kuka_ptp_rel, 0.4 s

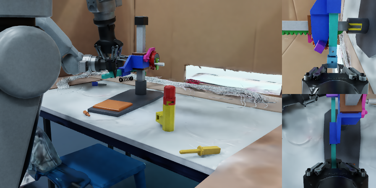R joints 22 72 -82 108 144 -6 65, 370 46 101, 24 8 -97, 29 -96 0, 12. L joints 11 -54 67 -44 41 -30 -59, 591 119 103, 53 -85 0, -1 0 -100, 27. Camera -270 -672 272, 71 66 -24, 68 -73 1

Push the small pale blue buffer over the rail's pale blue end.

R: GRIP(0.0)
L: PTP_REL {A1 1.31, A2 1.27, A3 -0.78, A4 -2.71, A5 -1.60, A6 2.49, A7 0.86}
L: GRIP(0.0)
